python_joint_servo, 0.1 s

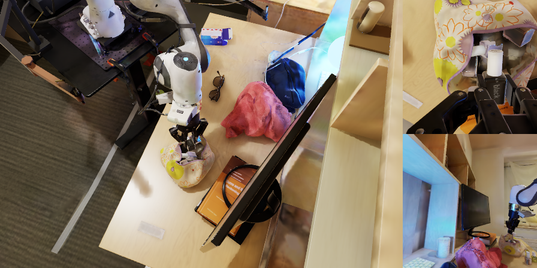R joints 0 41 -18 -92 4 145 10, 721 -216 148, 18 -21 -96, 42 90 -12, 28. Camera 1074 -530 1138, -31 33 -89, 74 67 -1
arm.servo_j([0.007, 0.719, -0.310, -1.614, 0.062, 2.537, 0.168])
arm.gripper.move(0.028)

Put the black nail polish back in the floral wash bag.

arm.servo_j([-0.011, 0.747, -0.298, -1.565, 0.077, 2.520, 0.150])
arm.gripper.move(0.010)
